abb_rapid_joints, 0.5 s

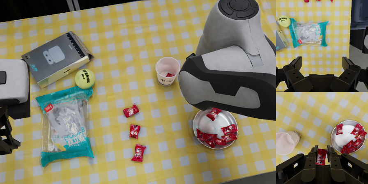R joints 22 -5 -14 -150 -3 146 24, 428 -192 150, 1 0 -100, -86 -51 -1, 20. L joints 0 -41 1 -154 0 113 45, 332 252 321, 1 -2 -100, -100 -1 -1, 85. Camera 114 35 880, 40 -6 -91, -16 -99 0
T_ROB_R: MoveAbsJ [21.7,-4.8,-14.2,-150.2,-2.7,146.0,24.3], vmax, fine, tool0;
T_ROB_R: g_MoveTo 19.6;
T_ROB_L: MoveAbsJ [-0.2,-41.2,1.1,-153.7,-0.2,113.3,45.3], vmax, fine, tool0;
T_ROB_L: g_MoveTo 85.0;

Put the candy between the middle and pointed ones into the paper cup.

T_ROB_R: MoveAbsJ [21.5,-2.5,-13.2,-148.4,-0.6,146.0,24.9], vmax, fine, tool0;
T_ROB_R: g_MoveTo 0.0;
